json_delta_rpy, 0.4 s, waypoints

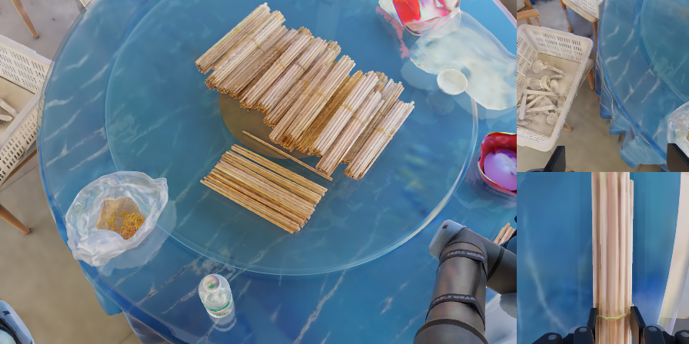R 464 -698 19, 5 4 -100, -45 -89 -5, 33. L 374 455 405, 49 3 -87, 0 -100 -3, 88. Camera 61 -241 1223, 41 8 -91, 19 -98 0

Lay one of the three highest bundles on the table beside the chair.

{"right": {"position": {"x": -0.3, "y": -0.2, "z": -4.2}, "rotation": {"roll": 0.0, "pitch": 0.2, "yaw": 0.0}, "grip": 0.00}}
